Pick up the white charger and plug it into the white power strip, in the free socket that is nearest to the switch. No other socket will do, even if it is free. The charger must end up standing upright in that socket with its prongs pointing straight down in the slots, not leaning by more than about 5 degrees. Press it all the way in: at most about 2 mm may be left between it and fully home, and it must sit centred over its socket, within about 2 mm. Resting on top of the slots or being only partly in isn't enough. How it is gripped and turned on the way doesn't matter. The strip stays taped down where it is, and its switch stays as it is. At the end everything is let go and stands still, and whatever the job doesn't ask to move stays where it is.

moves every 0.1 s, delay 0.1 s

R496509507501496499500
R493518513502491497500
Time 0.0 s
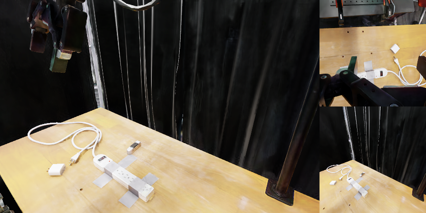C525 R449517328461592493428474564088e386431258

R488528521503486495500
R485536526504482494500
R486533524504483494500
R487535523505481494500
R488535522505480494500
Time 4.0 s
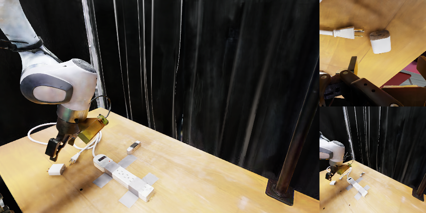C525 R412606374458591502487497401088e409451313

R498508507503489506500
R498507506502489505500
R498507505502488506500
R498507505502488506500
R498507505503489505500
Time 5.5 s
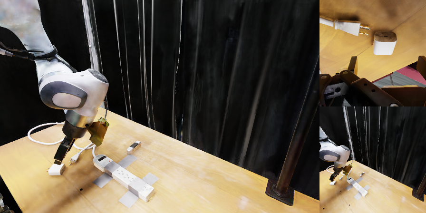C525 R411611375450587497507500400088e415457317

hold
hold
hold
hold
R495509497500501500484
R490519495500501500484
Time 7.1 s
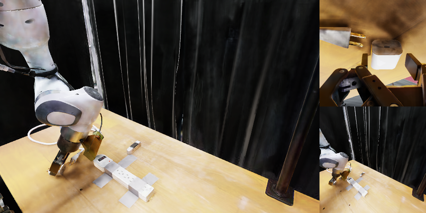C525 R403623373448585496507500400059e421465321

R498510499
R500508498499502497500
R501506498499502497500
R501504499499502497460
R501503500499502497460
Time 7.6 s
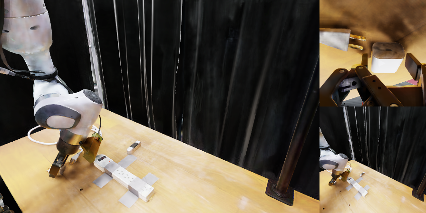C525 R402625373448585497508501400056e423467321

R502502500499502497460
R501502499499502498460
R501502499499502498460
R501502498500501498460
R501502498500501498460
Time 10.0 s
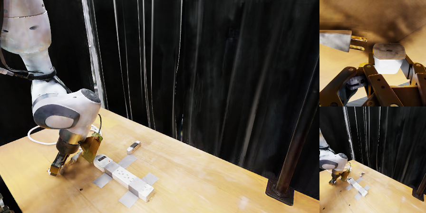C525 R402625373450586497505500400042e421465321

R508466497500504489490
R511459495499507482490
R513457492498509477490
R513457489497509475490
R516460487497509474490
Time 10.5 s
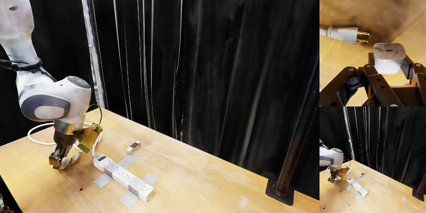C525 R407617375467594501496500400042e413458318

R520463486497510474490
R524467486496511475490
R526470486496511475490
R527474487495512476490
R528477489495512476490
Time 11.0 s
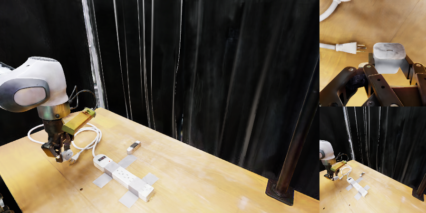C525 R416608373500600499484499401042e394449315

R528480490495512476490
R529483490494512476490
R530487490493512477490
R533491490491513477490
R535495491490513476490
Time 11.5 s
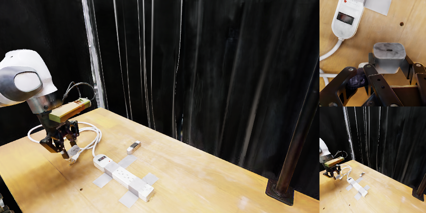C525 R425603370528596492471501404042e376450315

R538496495489513475490
R539497497488512474490e456536526
R539498499487512474490e459542528
R538499499486512474490
R536499500487511475490
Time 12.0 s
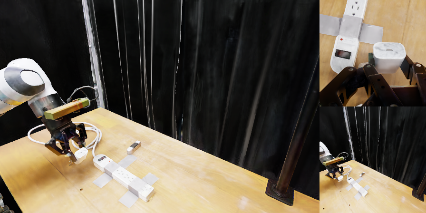C525 R435604367550583475457499410042e362459322

R529497502490508480490
R525497503490508481490
R521496502490508483490
R519495502491508484490
R515495503493506487490
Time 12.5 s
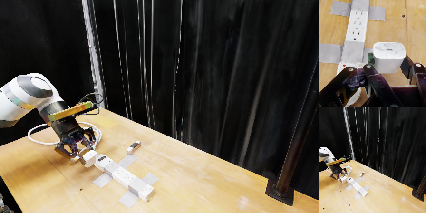C525 R443606366563568462449499414042e354472329

R512496502492506488490
R509497501492507488490
R508498500491508487490
R506499501492508488490
R504499502494506492490
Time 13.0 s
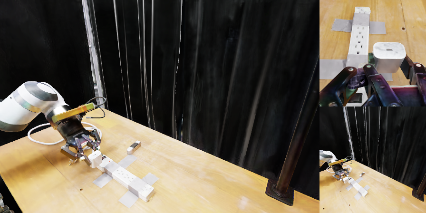C525 R447606366570555453444500417042e351482332

R502499502496505495490
R500497501498505498490
R498495500499505499490
R497495499499505500490
R496494499500505500490
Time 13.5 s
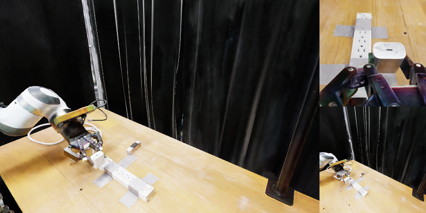C525 R448607367572550451444500417042e350487334

R497495500500504500490
R498497500
R500497499
R501498499
hold
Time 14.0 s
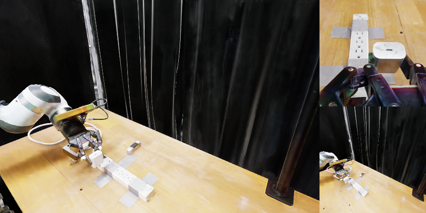C525 R447606367570550449440501420042e350487334

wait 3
R514500499
R528501498499499501490
R532501498
R536505500
R534508502500498502490
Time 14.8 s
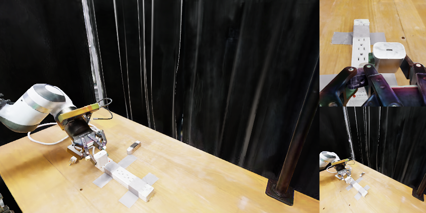C525 R454605365568550447439500421042e353488336

R531509505500497501490
R527508505500496501490
R523507506500496500490
R516506506500496500490
R513507507499496500490
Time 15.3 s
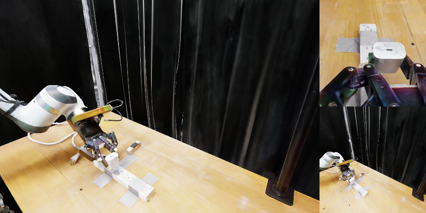C525 R462607365567551446438499422042e358490338

R511508507499495500490
R512510507500495500490
R512511506500496500490
R512512505500496500490
R511511505500496500490
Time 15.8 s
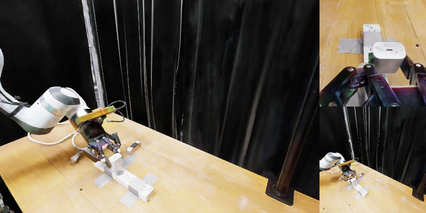C525 R464608365567551447439498421042e359491339

R508510505500496500490
R505508505500497501490
R504507506500497501490
R503506506500497501490
R503506505500497501490
